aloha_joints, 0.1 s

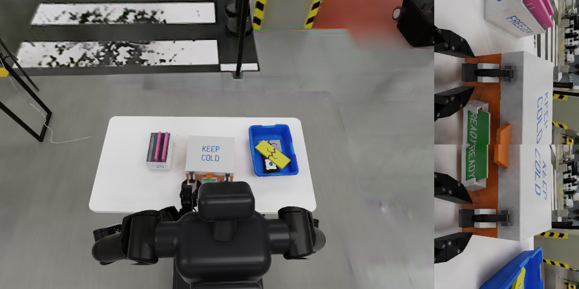R joints -11 -32 75 -104 -42 -9 -71, 356 -61 40, 87 -6 -49, -7 -100 0, 51. L joints -5 46 -66 -111 45 -6 55, 371 123 38, 87 -6 -48, -7 -100 0, 51. Camera -129 30 1339, 49 -3 -87, -3 -100 2
[-0.093, 0.811, -1.146, -1.933, 0.782, -0.102, 0.954, 0.50, -0.193, -0.551, 1.305, -1.821, -0.737, -0.150, -1.231, 0.49]

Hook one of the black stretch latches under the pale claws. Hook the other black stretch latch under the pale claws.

[-0.076, 0.829, -1.153, -1.967, 0.770, -0.108, 0.977, 0.50, -0.181, -0.562, 1.313, -1.852, -0.722, -0.149, -1.255, 0.50]
